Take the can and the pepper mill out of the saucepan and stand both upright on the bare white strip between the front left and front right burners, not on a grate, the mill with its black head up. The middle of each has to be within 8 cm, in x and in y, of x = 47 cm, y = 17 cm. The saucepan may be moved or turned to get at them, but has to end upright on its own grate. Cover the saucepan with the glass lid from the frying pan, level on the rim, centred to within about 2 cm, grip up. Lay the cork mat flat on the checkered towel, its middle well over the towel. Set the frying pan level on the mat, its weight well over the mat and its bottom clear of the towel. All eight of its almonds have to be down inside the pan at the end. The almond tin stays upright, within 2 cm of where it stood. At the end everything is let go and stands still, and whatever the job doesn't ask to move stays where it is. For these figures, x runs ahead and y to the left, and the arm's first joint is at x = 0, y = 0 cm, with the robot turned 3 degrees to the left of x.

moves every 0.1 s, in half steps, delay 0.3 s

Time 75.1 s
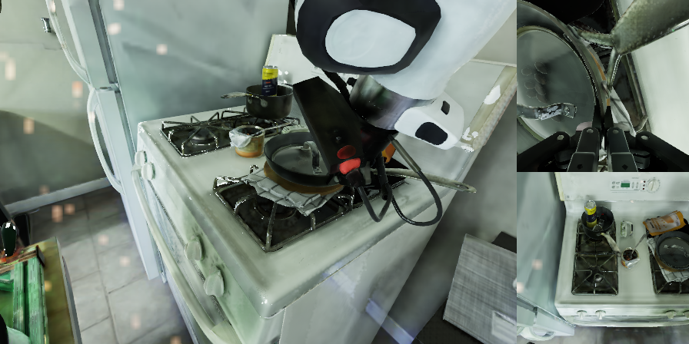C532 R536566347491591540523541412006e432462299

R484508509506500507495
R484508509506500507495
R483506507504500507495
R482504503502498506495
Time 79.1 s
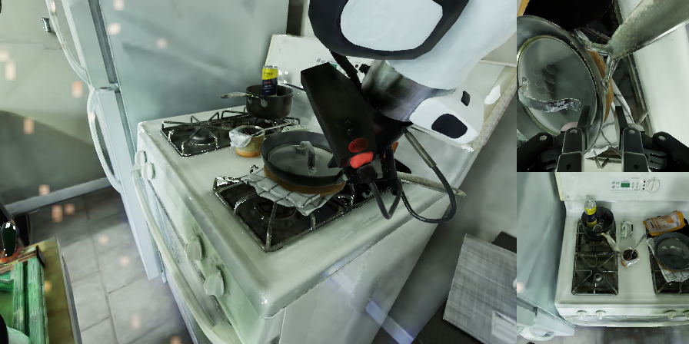C532 R537559345490589544523545414028e431462297

R429426579487480491514
R433440571487482491500
R448460544488488495500
R450472544490488493500
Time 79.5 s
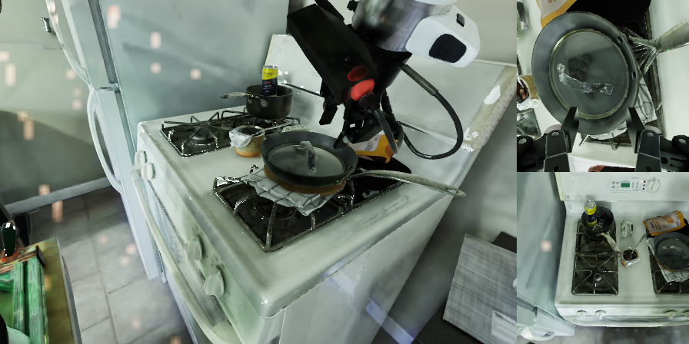C532 R533545351492590542533542416052e425459295

R450480550490488493500
R445484562489486491500
R454486549491490490500
R452490551490490488500
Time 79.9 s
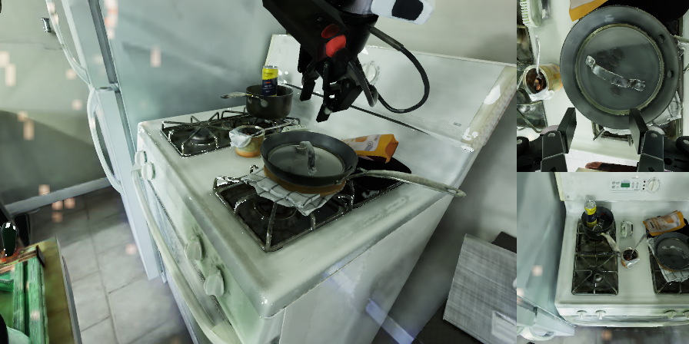C532 R525538364492592538543537418056e420458296

R449494552490490488500
R443496562490488486500
R450496550491490490500
R449496552490490488500
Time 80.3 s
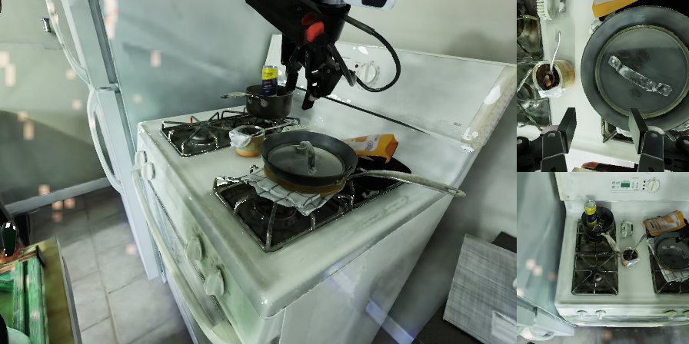C532 R520537374494593535551533421056e418457297

R450496552490490488500
R447496561490488486500
R454498549492490488500
R453498553492490488500
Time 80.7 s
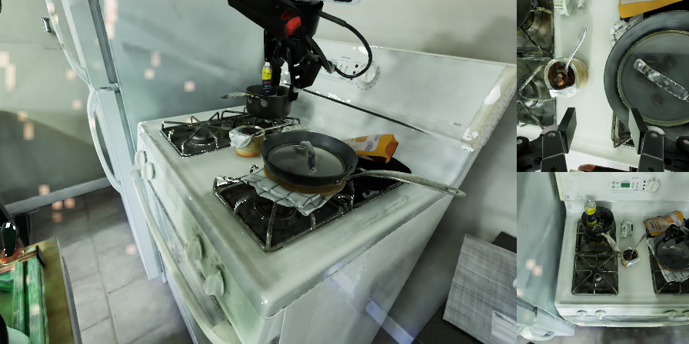C532 R513537384496595532558528424056e417457298

R455500555492490486500
R451500562490488486500
R459500552490490488500
R460502557490490488500
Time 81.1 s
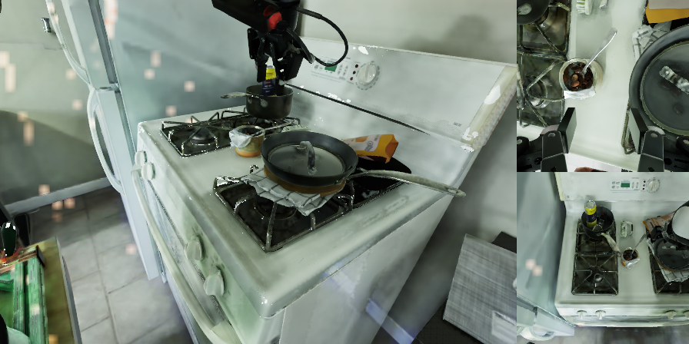C532 R507536394499595530565523428056e416457300

R464500563492488486500
R463500573492488486500
R473498564492490488500
R472498569492490488500
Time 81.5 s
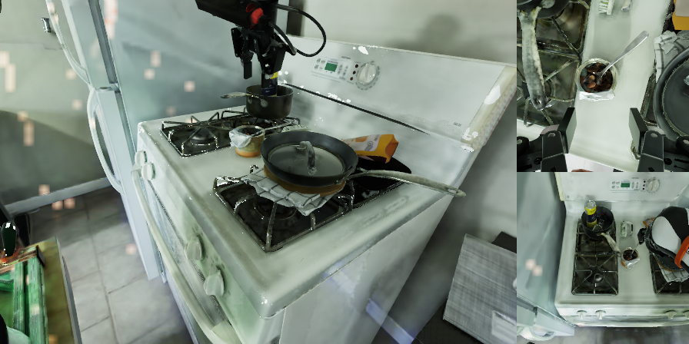C532 R499536403502596527571518432056e414457302

R473500572492490486500
R470500577492488486500
R476500567492490488500
R480504560493492490500
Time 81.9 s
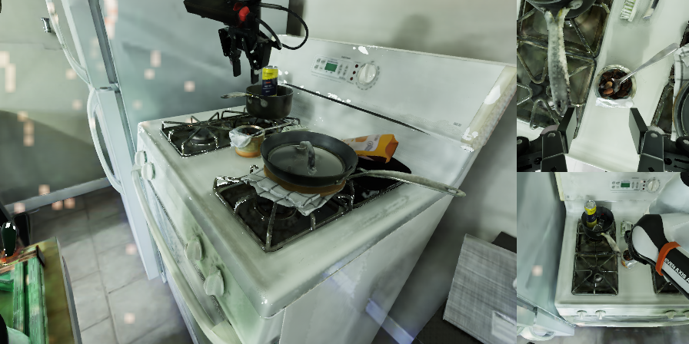C532 R493537413505597525577512437056e415458305

R488508551493494490500
R492512546493494492500
R493512542495496491500
R495508535495496491500
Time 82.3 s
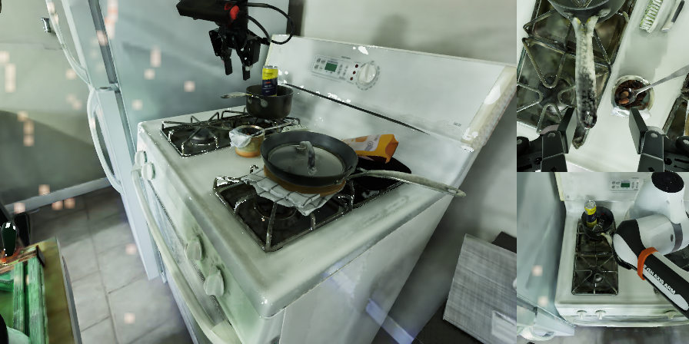C532 R488538423508597523581507442056e416459309

R498504528496498493500
R500504521496500493500
R503508518496500495500
R503510516496500495500
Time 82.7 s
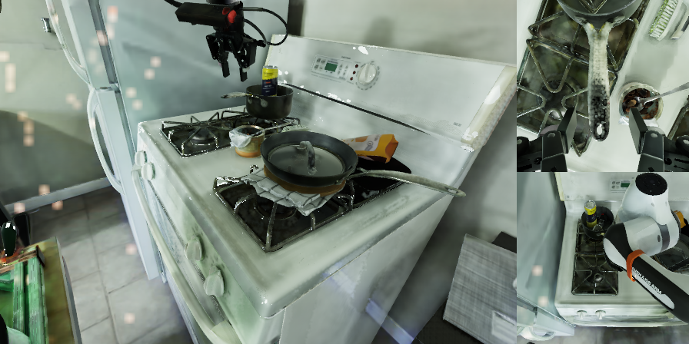C532 R486540428510597522584504445056e417461312

R503514516496500495500
R502512514496500495500
R503506512498502494500
R505500509498502494500
